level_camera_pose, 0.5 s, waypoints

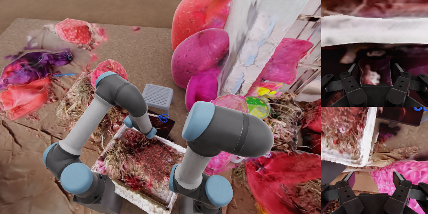R 241 1035 516, -2 100 1, 26 -1 97, 70. L -93 1308 708, 0 100 0, -89 0 45, 67. Camera 1630, 2 82 57, 100 -3 0
R560759379498600501526499597070 L477827427500600500411500545067

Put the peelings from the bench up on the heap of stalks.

L477828427500600500411500545067
